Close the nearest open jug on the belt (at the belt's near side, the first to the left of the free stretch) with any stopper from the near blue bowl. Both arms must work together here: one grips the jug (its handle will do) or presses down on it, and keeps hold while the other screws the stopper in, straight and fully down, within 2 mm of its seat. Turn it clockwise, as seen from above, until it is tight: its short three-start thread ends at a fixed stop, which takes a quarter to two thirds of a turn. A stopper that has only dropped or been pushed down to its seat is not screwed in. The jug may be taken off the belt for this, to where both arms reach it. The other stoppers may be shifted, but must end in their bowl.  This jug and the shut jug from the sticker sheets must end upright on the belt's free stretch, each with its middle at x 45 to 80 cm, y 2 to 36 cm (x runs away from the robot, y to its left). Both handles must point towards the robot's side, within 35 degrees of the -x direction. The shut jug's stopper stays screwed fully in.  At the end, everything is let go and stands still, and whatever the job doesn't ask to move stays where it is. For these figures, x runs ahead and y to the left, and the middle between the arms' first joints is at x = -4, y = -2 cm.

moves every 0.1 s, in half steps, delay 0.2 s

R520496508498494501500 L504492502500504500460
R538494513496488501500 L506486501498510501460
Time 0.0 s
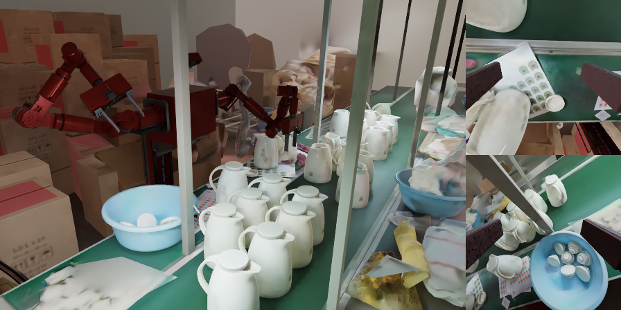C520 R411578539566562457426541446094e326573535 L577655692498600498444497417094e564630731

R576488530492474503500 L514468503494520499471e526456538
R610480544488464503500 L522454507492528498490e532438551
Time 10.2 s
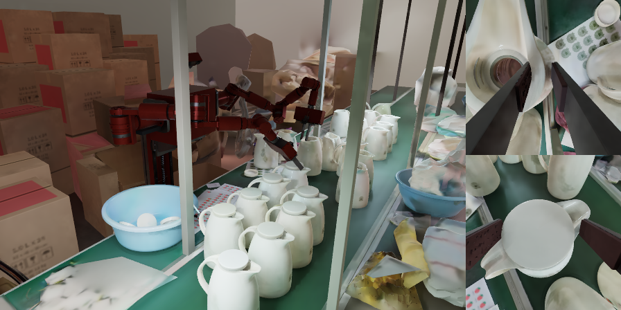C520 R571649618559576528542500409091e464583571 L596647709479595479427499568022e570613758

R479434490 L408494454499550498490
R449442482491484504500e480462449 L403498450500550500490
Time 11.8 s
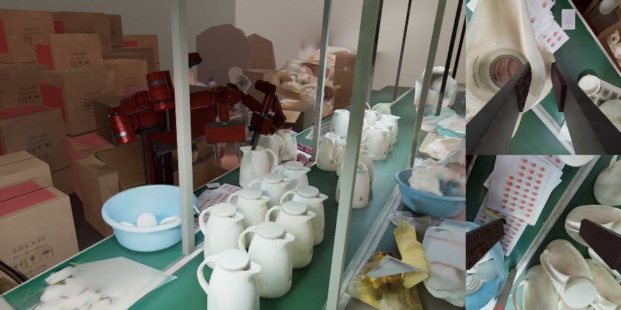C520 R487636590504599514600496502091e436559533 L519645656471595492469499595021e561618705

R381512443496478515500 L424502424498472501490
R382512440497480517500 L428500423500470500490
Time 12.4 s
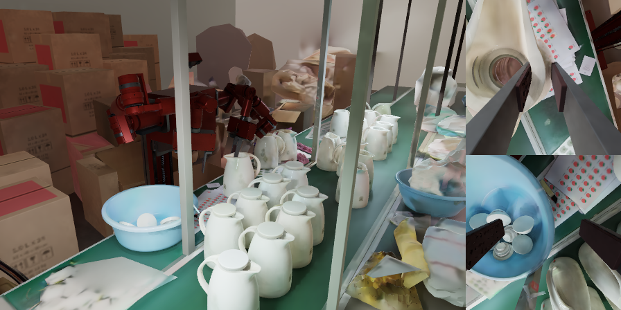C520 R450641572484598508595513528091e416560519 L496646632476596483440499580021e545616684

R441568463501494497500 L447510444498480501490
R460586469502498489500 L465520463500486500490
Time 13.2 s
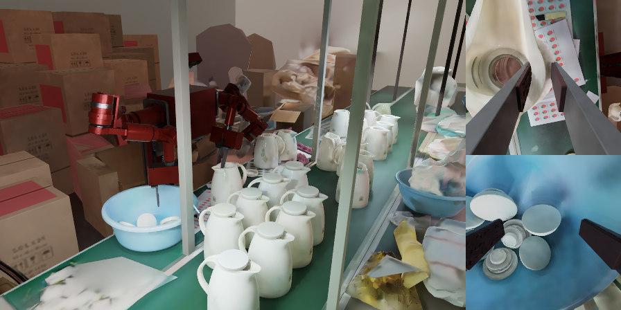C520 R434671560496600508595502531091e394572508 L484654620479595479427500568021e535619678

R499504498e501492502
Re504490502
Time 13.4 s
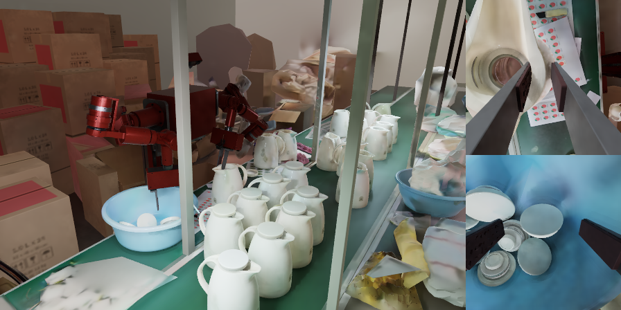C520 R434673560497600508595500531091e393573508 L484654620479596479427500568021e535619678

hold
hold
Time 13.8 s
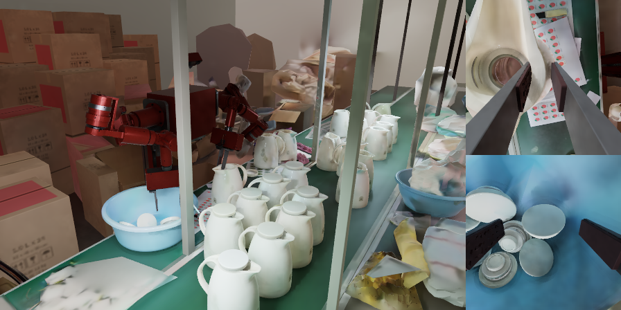C520 R434673560497600509595500530091e392572508 L484654620479595479427500568021e535619678

R499516503 L500500500500500500530
R501530504500496500500 L500498500500500500521
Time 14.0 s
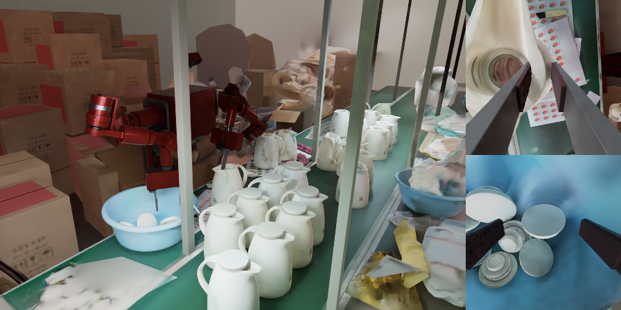C520 R434674560498600508595500531091e393573508 L484654620479595478427500568029e535619678

R502544506500494500500
R501544504e533506502 L502490503
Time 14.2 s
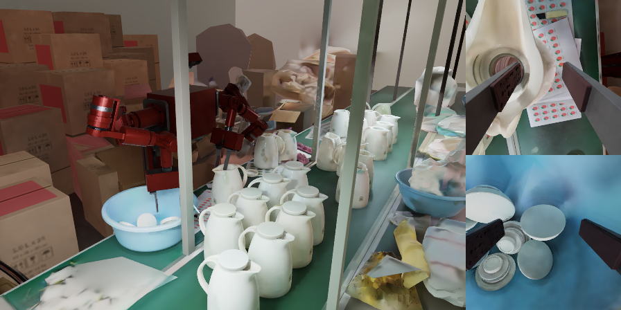C520 R434676560497600508594500533091e395574508 L484654620479595478427500568050e535619678

R499540503e529500504 L503482505
R502536499 L515466512
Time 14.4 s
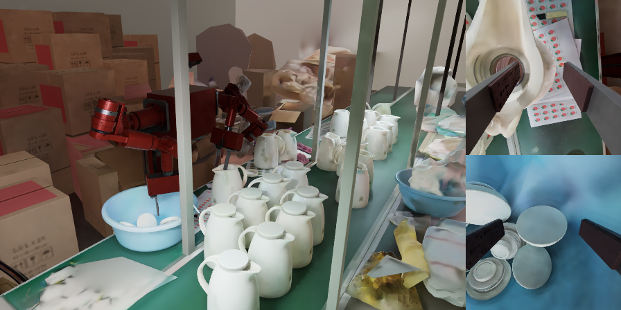C520 R434681561497600509594500534091e397575508 L485653620479595477427500568050e536619678

R500534500 L524454518498502501500
R498528501 L552478527495504503500
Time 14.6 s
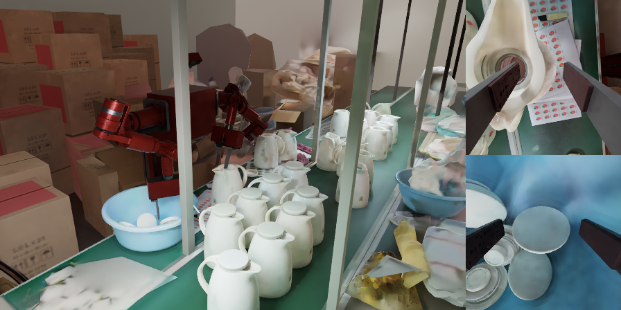C520 R434685561497600508594500534091e400576508 L485649620479595477427500568050e536617678

R498524501 L580508535493508507500
R500516500 L594526543494508509500
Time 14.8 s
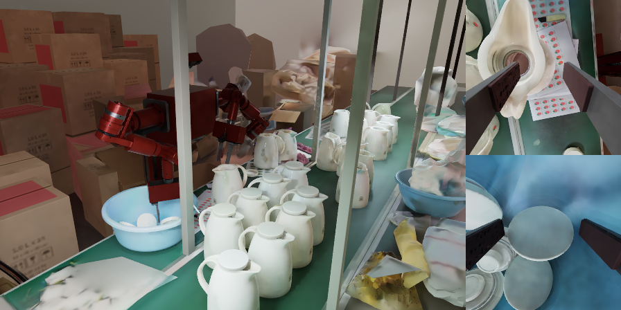C520 R434688561497600508594500534091e401578508 L490646623478594475428502570050e540617681

R499510498e515490504 L597530543492508510500
R500504500501498502460e513484505 L585530536493506507500
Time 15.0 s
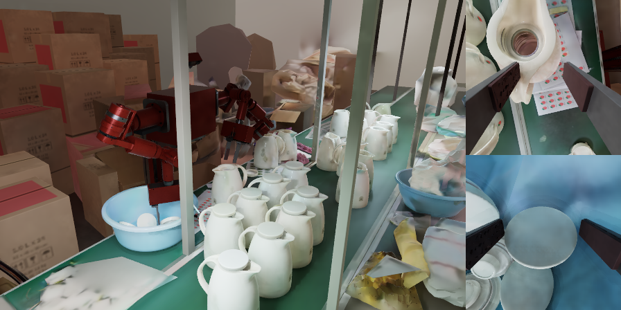C520 R434690561497600508594500534091e402578508 L500648627474593474431501572050e547621689

R500500500500498500460 L573526533495504506500
R500500500500500500460 L549516522496504505500
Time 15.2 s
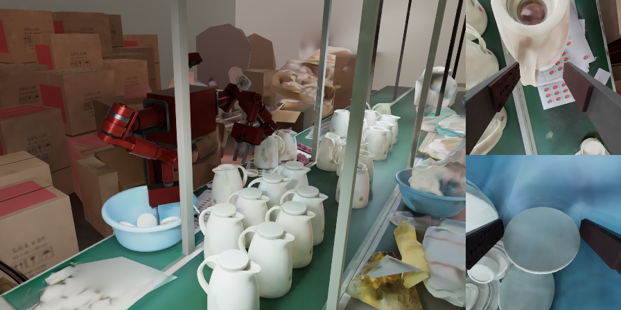C520 R434691561496600509594500534077e403578509 L510652631471592472433501574050e552626697

R500500500500500500460 L532510515
R500500500500500500460 L512504507
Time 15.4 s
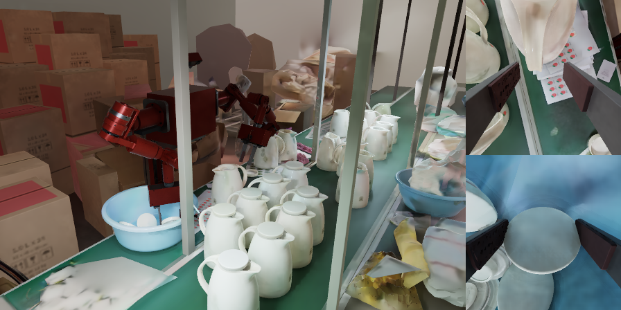C520 R434691561497600509594500534077e403577509 L516654634469591471434501575050e555628703

L504502502
hold
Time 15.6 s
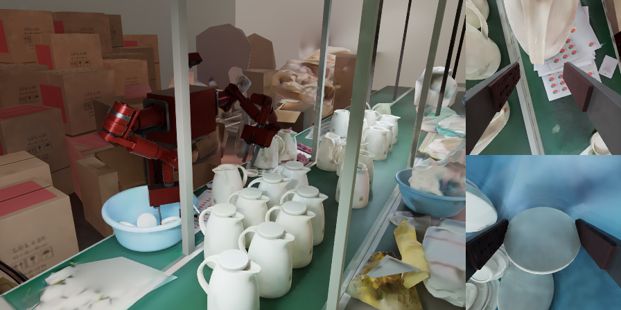C520 R434691561497600509594500534077e403577509 L517654635468590471434501575050e556628704

hold
R500488500 L498506497498502501500
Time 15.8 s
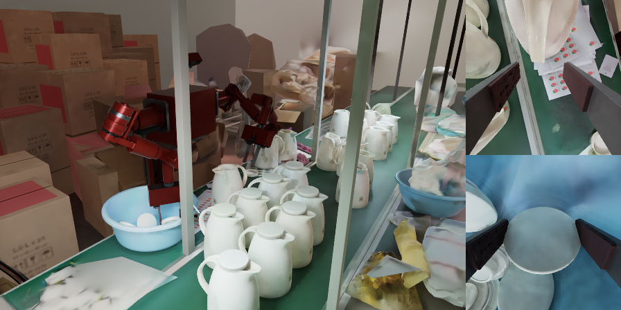C520 R434691561497600509594500534077e403577509 L517654635468590471434501575050e556629705

R500476500 L497512495500504500500
R501448502500504500490 L494528487500506500500
R502424506500506500490 L491540480500508500500
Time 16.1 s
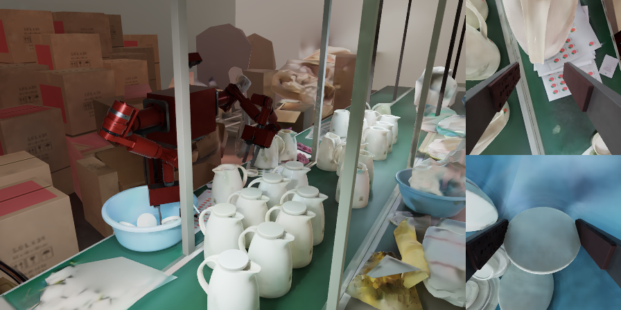C520 R434689561497600508594500534077e402575509 L517655635467590472436501577050e555630705

R501402523502516503490e481430518 L488546479501508502500
R500388539504526507490e482424524 L488544482501506502500
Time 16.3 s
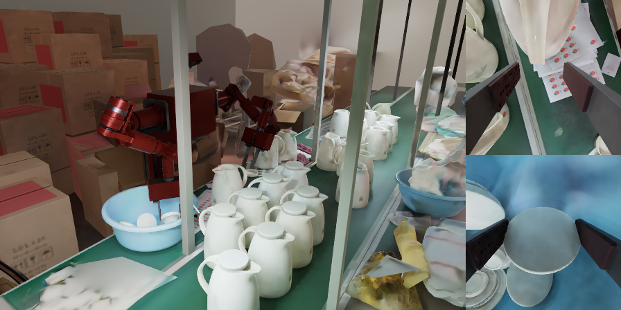C520 R434681561496600509595501532077e400570510 L516660633467590473438501578050e554631704

R520386551517532500490 L488538486
R539392558527536494490 L488530489
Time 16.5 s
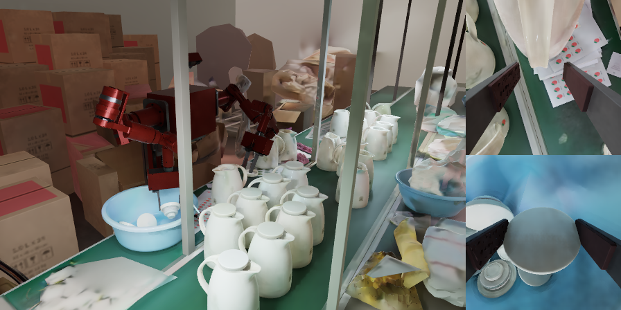C520 R434669565495599511597503522077e397564512 L515664631465590474440500580050e553633704

R564400565541540482490 L489528491e477528494
R582406570550540474490 L490526492e475528495
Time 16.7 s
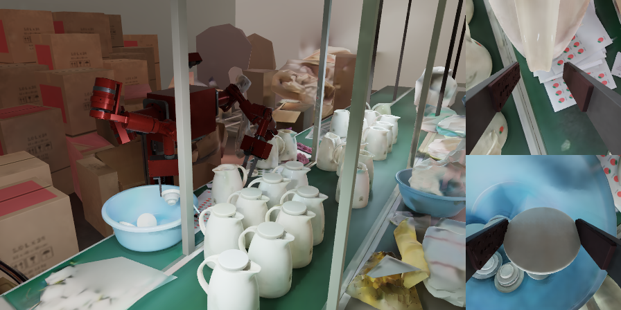C520 R438657572498598521599499511077e392561512 L513668629465590474440500580050e551635704

R589412570552540474490e444522492 L491522494
R589416570551540475490e462520494 L492518496
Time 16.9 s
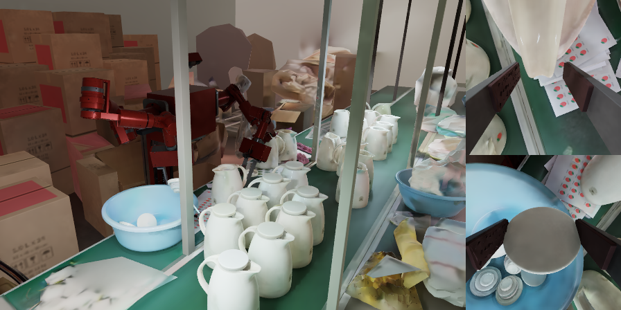C520 R446647580512592538599489495077e386562511 L512670628465590474440500580050e549638703

R588432569545536481490 L495510496
R587446567543532485490 L498506497
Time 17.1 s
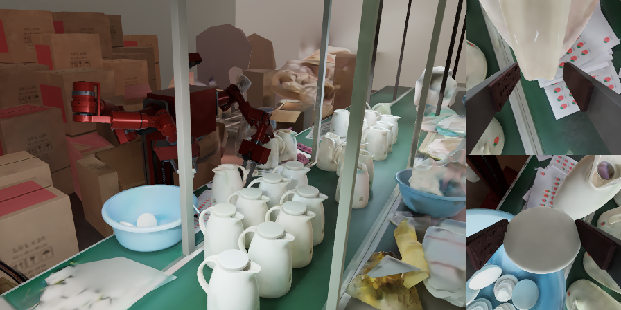C520 R457638587527581551596483477077e382564510 L511672628465590474440500580050e548639703

R584466564536530492490 L500504500500500500460
R583482562531528496490 L500502500500500500460e489510498
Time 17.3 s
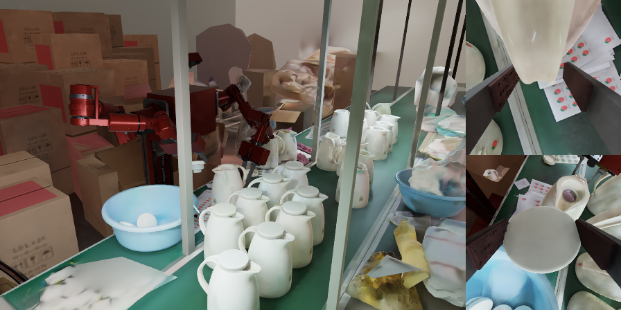C520 R466632594539570559591482462077e383566510 L511673628465590474440500580050e547639703

R583500562526522502490 L500500500500500500465e488510496
R582516560522518507490 L497500499500500500478
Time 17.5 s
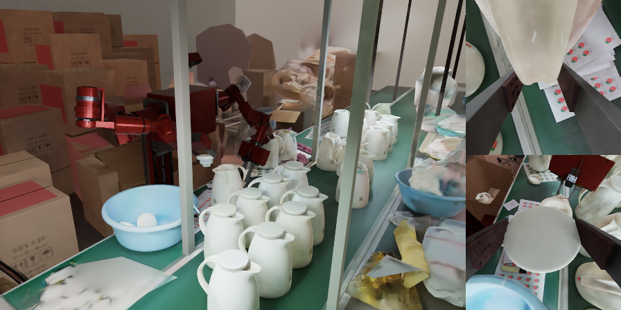C520 R476630600547562562585486450077e390567510 L511673628465590474440500580023e546640703

R575518553517516508490 L500500500500500500478
R564518548516514509490 L500500500500500500478
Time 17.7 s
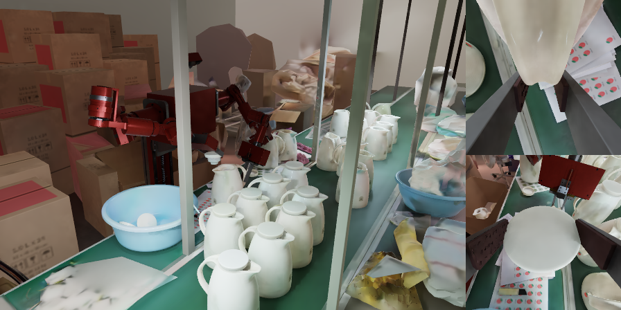C520 R484631607550558564582493443077e400566511 L511673628465590474440500580023e546641703

R542514534511508505490
R525508522507504503490
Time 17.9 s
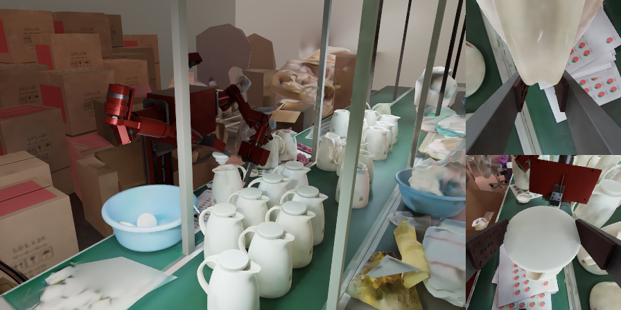C520 R491633612552556565579499438077e409566514 L511673628465590474440500580023e546641703

R511504509
R502502503
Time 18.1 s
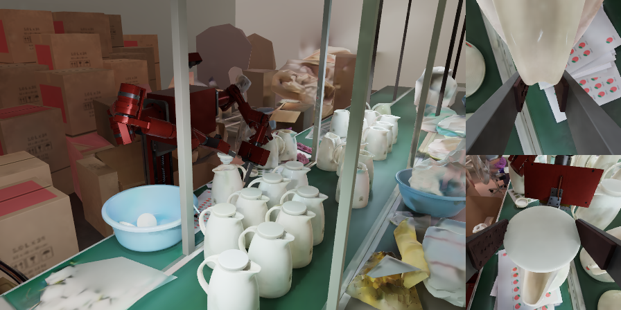C520 R494634614552555565578501437077e414566515 L511673628465590474440500580023e546641703

hold
hold
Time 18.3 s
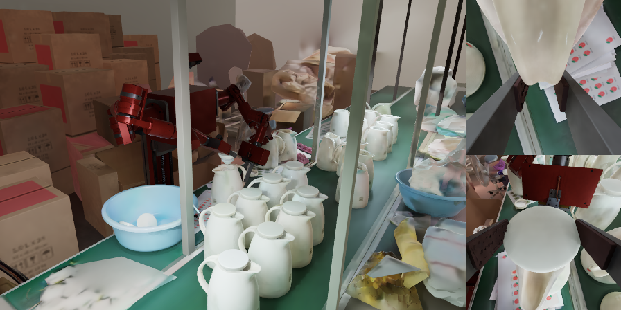C520 R494634614552555565578501437077e415566516 L511673628465590474440500580023e546641703

hold
R500506500
R500514500
R500524500
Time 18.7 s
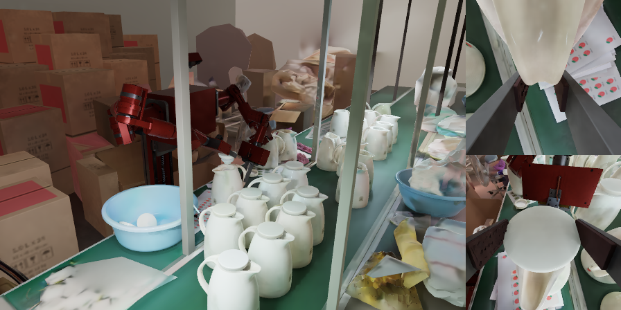C520 R494634614552555565577502437077e415566516 L511673628465590474440500580023e546641703

R500532500
R500534500497500499490
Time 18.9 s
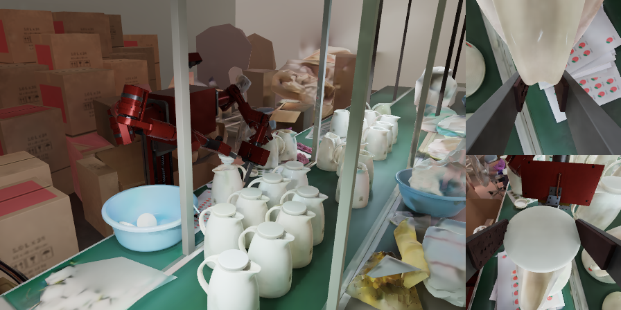C520 R494637614552555565577502437077e416568515 L511673628465590474440500580023e546641703

R497534499
R497530499
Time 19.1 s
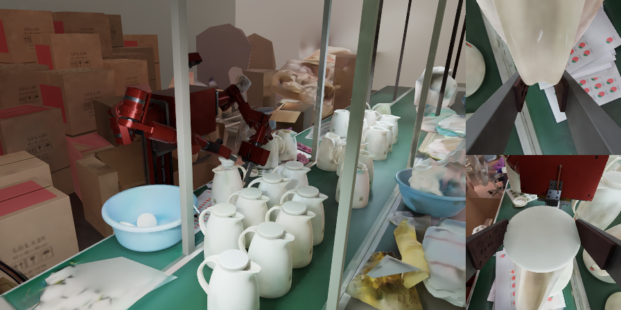C520 R494641614552555565577501437077e417569516 L511673628465590474440500580023e546641703

R500526500
R500518500
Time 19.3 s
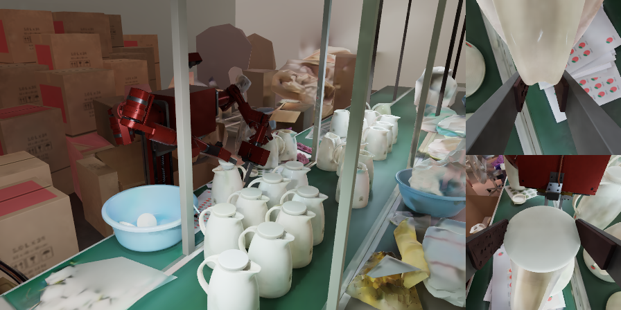C520 R494644614552556565577501436077e418570516 L511673628465590474440500580023e546641703

R500510500
R500504500499500498514
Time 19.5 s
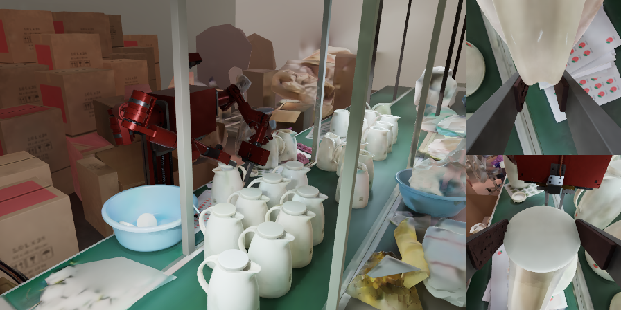C520 R494646614552556565577501437077e419571516 L511673628465590474440500580023e546641703

R500500500499500498513
R500498500500500500509
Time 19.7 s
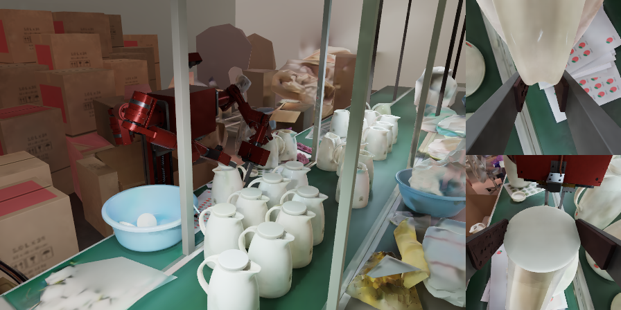C520 R494647614552556565577501436079e419571516 L511673628465590474440500580023e546641703

hold
R500496500492498506500
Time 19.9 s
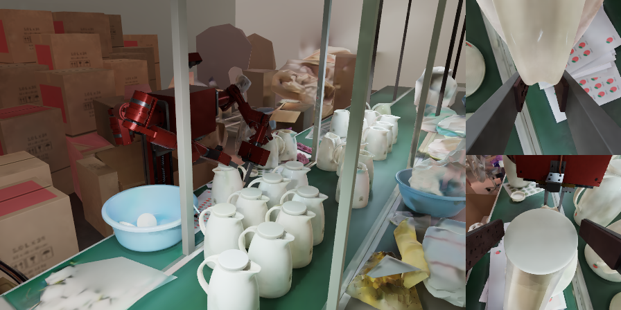C520 R494646614553556564577500436090e419571516 L511673628465590474440500580023e546641703

R500492500485498513500
R499482498470496523500
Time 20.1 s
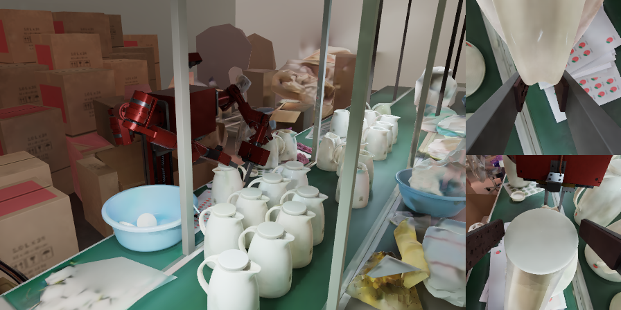C520 R493647614551558563578501437090e420568518 L511673628465590474440500580023e546641703

R498476497458492531500
R499474498453482527500e538420585
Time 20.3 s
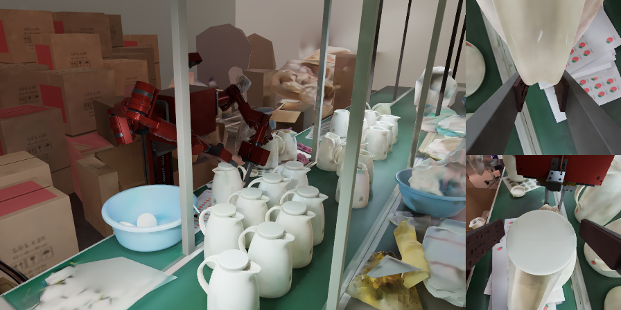C520 R493645614545568558578502438090e423558524 L511673628465590474440500580023e546641703

R496480501452472525500
R496486498453458520500
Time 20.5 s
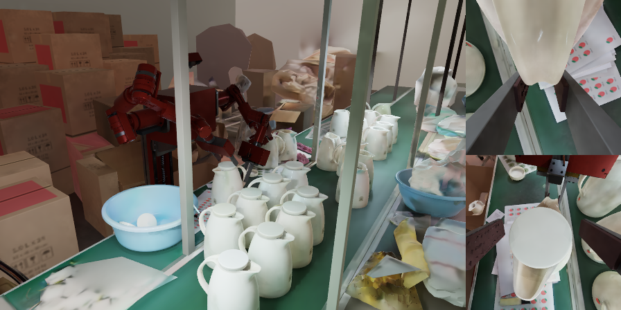C520 R494642613534581547582499442090e427549533 L511673628465590474440500580023e546641703

R496490501456448518500
R496494501460442513500
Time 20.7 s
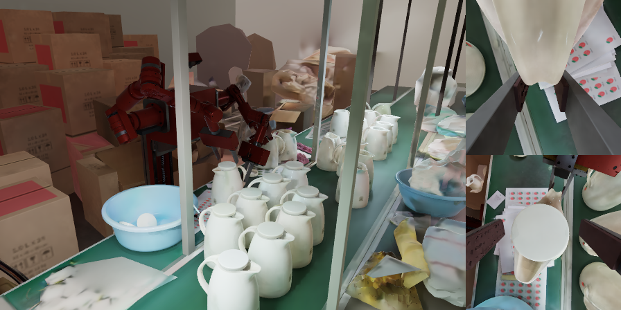C520 R493641613521591536590497456090e433546541 L511673628465590474440500580023e546641703

R495494503463436510500
R496496501470428506500
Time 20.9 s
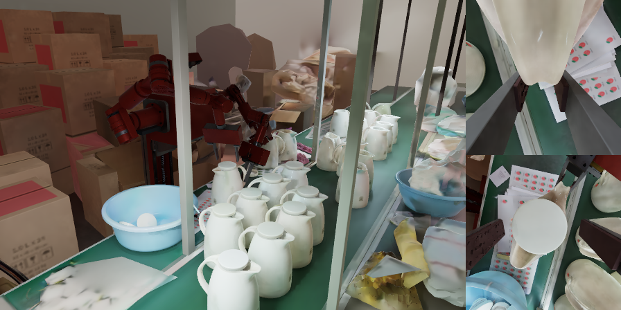C520 R493640613510596525597496477090e439545550 L511673628465590474440500580023e546641703

R497498502475424502500
R500498500483420500500
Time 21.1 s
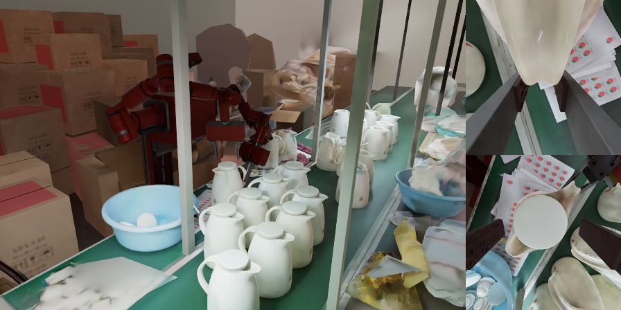C520 R492640613502599515600497505090e444546557 L511673628465590474440500580023e546641703

R498498501489414498500e524530510
R497500499492414496500e521530498
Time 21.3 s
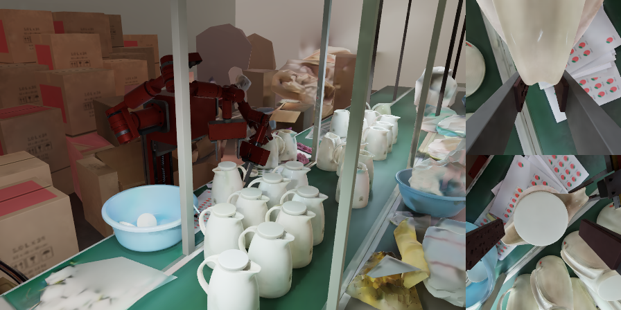C520 R492640613499600508594498535090e447548560 L511673628465590474440500580023e546641703

R500500500495412496500
R500498500495416496500
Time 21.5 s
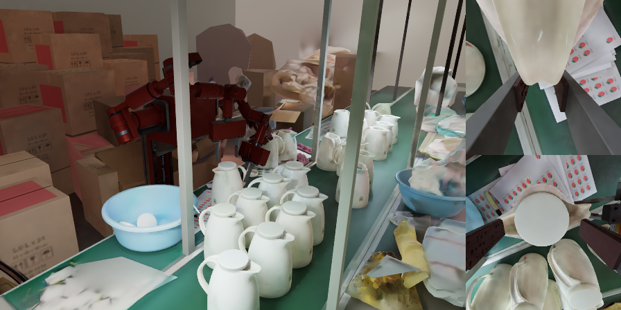C520 R492639613499600505577498563090e449550561 L511673628465590474440500580023e546641703

R498498501495420496500
R500498500496442498500
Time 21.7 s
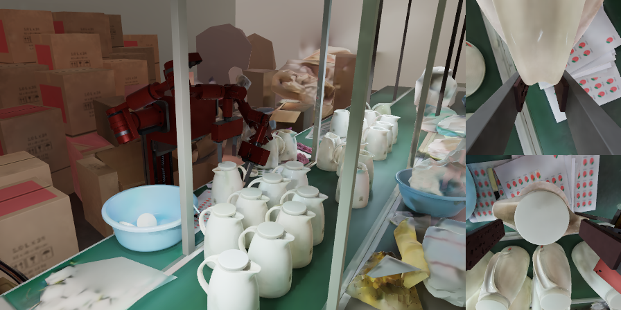C520 R493639612499600503553498585090e450552561 L511673628465590474440500580023e546641703

R500500500497466499500
R500500500500484500500
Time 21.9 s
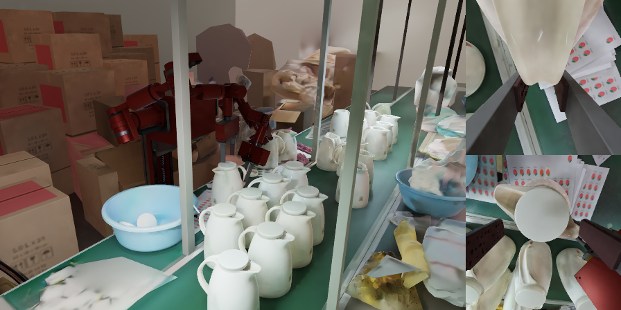C520 R493639612500600501532499595090e450553561 L511673628465590474440500580023e546641703

Re504510495
hold
